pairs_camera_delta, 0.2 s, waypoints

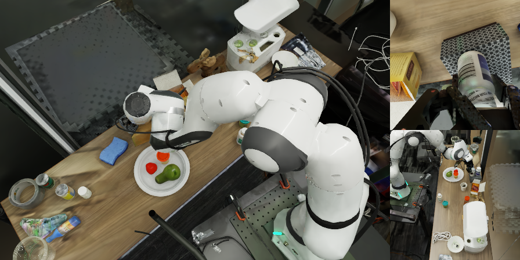R -211 -46 1081, -16 7 98, -91 37 -18, 46. Camera 1046, -1 -46 -89

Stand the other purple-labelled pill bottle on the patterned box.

position x=-3 y=-1 z=-1 rotation rx=+0.2 ry=-0.3 rz=+0.2 grip=-40
